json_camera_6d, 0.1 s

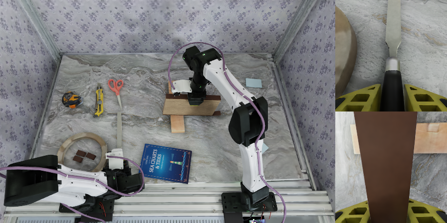R 103 -48 974, -12 50 86, -4 -86 50, 22. L -198 205 978, -10 -37 92, 99 -10 7, 20. Camera 971, 0 -49 -87
{"right": {"position": [0.103, -0.048, 0.974], "rotation": [-0.992, -0.021, -0.122, -0.044, -0.864, 0.501], "gripper": 0.022}, "left": {"position": [-0.198, 0.205, 0.978], "rotation": [-0.070, -0.923, -0.379, 0.992, -0.103, 0.068], "gripper": 0.020}}

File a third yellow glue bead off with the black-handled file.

{"right": {"position": [0.102, -0.047, 0.976], "rotation": [-0.992, -0.018, -0.124, -0.048, -0.862, 0.504], "gripper": 0.000}, "left": {"position": [-0.197, 0.205, 0.978], "rotation": [-0.077, -0.922, -0.379, 0.992, -0.107, 0.060], "gripper": 0.043}}
